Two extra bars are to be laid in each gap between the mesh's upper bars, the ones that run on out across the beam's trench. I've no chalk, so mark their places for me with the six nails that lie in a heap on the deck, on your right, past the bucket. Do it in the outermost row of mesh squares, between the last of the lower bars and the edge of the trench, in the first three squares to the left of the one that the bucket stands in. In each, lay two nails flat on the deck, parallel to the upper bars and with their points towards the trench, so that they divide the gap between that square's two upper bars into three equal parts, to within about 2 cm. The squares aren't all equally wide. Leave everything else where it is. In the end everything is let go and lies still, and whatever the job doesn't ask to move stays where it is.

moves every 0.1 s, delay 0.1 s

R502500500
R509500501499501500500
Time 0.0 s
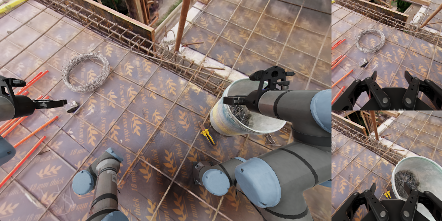C572 R567614299497588547600501503088 L369616299501588548600500497087

R519501502498503499500
R532501504496505499500
R546502504495506499500
R560503503493508499500
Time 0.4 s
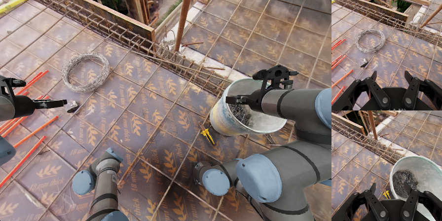C572 R571614300499589546600501501088 L369616299501588548600500497087

R573504501492510499500
R586505498492511500500
R598506493492512501500
R608508485492513503500
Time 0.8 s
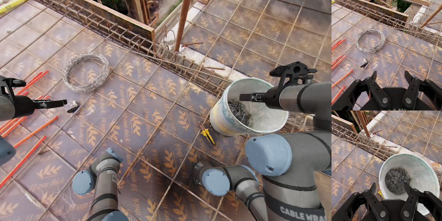C572 R590615300503592539600500493088 L369616299501588548600500497087

R616509477492514504500
R622511467493515505500
R625512457494515506500
R596509463496511505500
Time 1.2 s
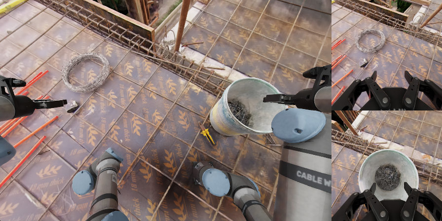C572 R618618294504594533598502481088 L369616299501588548600500497087

R595510456498511506500
R594510448499511506500
R598512438500512506500
R598513429501513506500
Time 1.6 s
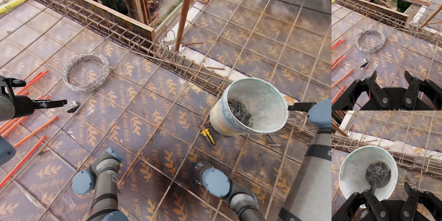C572 R641620282503595531596507471088 L369616299501588548600500497087

R593513425502513506500
R583513425502512505500
R570511431503510504500
R556509441502508503500
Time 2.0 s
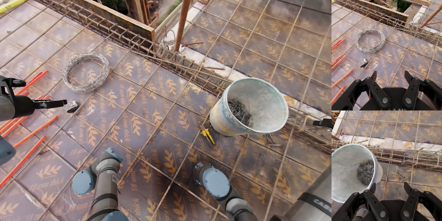C572 R662623264501595532592511462088 L369616299501588548600500497087

R540507455502506502500
R525504471501504502500
R514503483
R508501491
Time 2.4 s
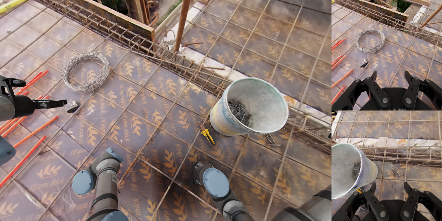C572 R671625254501594533590514458088 L369616299501588548600500497087

R504501496
R502500498
hold
hold
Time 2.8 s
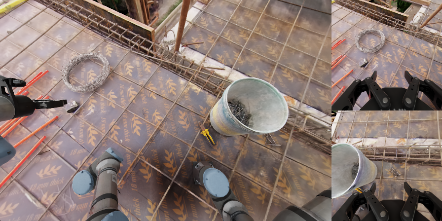C572 R672625253501594533589514457088 L369616299501588548600500497087

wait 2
R502504501
R508515503501500499500
R516532505502500499500
R525553507503501499500
R532575508504501499500
R536594507505502499500
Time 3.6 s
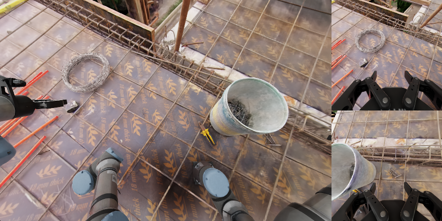C572 R677634254502594535589514457088 L369616299501588548600500497087

R535609504505502498500
R531620499506502498500
R523626494506502498500
R514627488506502498500
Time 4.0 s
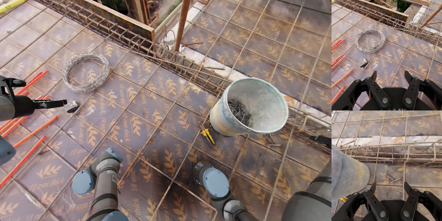C572 R685660255504592539589515456088 L369616299501588548600500497087

R504623483506503498500
R495615480506503498500
R487602479506502498500
R483587479505502498500
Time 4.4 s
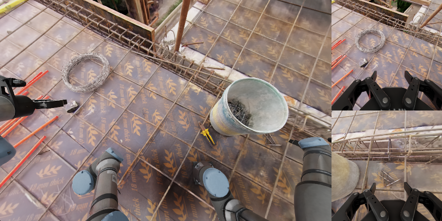C572 R687689251506590544588516455088 L369616299501588548600500497087

R482569481504501498500
R484550486503501499500
R489531490
R493518494
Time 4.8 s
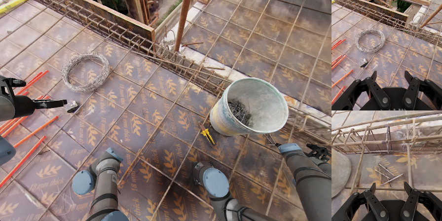C572 R683705247508588546588516455088 L369616299501588548600500497087

R496509497
R497505499
R498502499
R498501500
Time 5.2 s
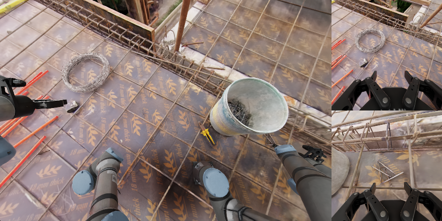C572 R682707247508588547588516455088 L369616299501588548600500497087

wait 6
R501500500
R503501501499498499500
R505502501498494498500
R507503502497490498500
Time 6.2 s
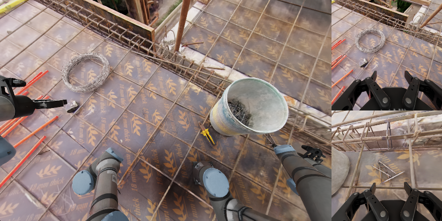C572 R682707247508588547588516455088 L369616299501588548600500497087

R509506502496486497500
R511508503494482497500
R513509504494478497500
R515510504493474497500
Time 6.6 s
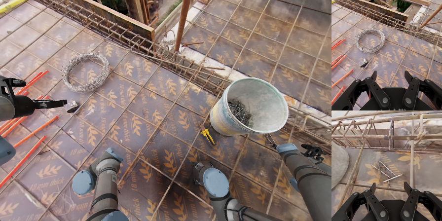C572 R684708247505590544593512466088 L369616299501588548600500497087

R516511504493470497500
R517512505493467496500
R517512505493464497500
R517511505493461497500
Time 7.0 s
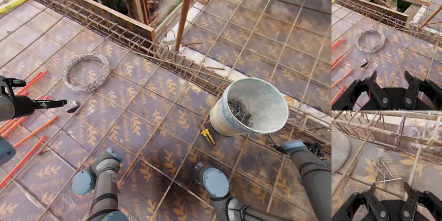C572 R688710248497592539599508490088 L369616299501588548600500497087

R517511504494459498500
R516510504495457498500
R516509503496455499500
R514508503498454500500
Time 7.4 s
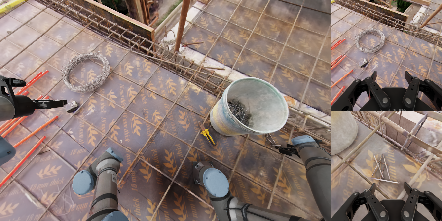C572 R692713249487594531597506524088 L369616299501588548600500497087

R513506503499453501500
R512505502500453502500
R510503502501453503500
R509502501502454504500
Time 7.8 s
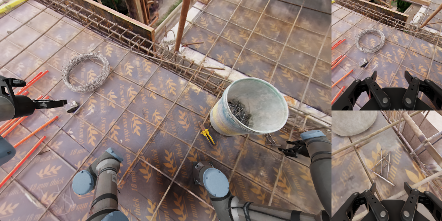C572 R695714250475594523580507559088 L369616299501588548600500497087

R507500500503455505500
R506499500504456506500
R505498499505458507500
R504497499506461508500
